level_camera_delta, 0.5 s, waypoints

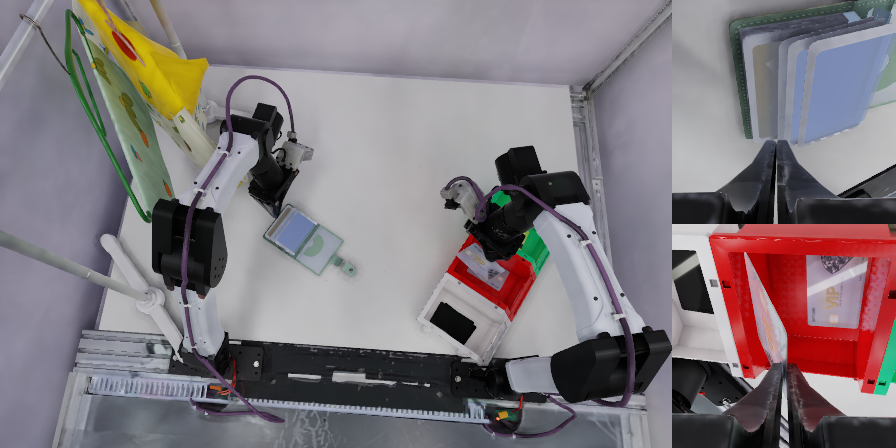R 306 818 180, -20 98 -8, 60 19 78, 3. L -134 907 299, 25 95 -18, 79 -31 -52, 0. Camera 966, 0 96 28, 100 0 0

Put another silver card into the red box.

R528502482491489489497 L500502500500500500500
